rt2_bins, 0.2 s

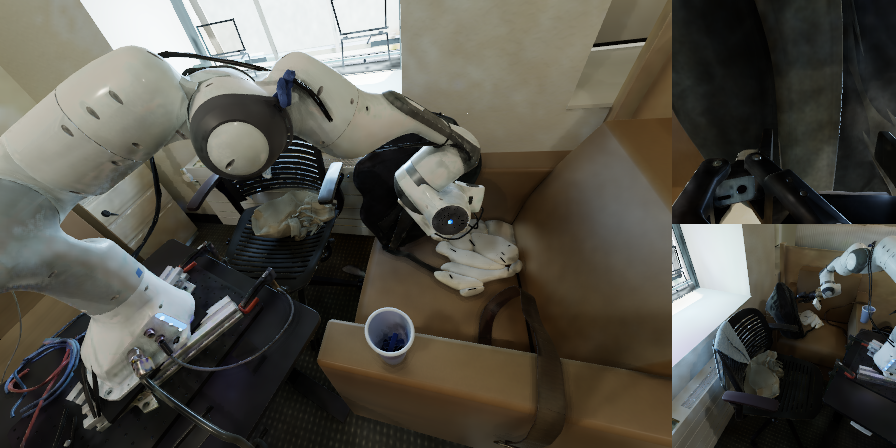R 723 -369 -28, 86 31 -41, 9 69 72, 75. Camera 30 -551 533, 51 48 -71, 52 -83 -19

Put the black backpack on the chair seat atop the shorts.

0 133 130 125 128 128 128 39
